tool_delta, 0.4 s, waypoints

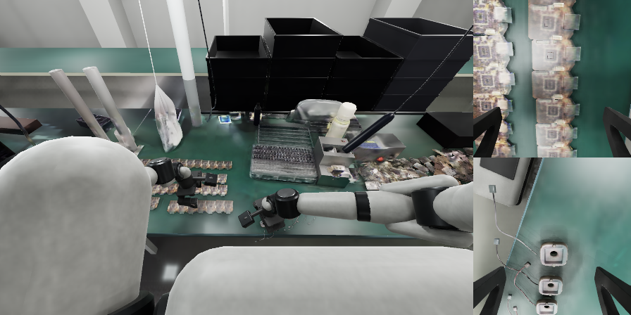R 113 659 299, 1 100 1, -38 -1 92, 76. L -157 609 378, 21 98 0, -2 0 -100, 89. Base. Camera 694, 0 72 69, 100 0 0

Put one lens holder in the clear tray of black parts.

R506498522500500499472 L500500500500500500500 B500500500
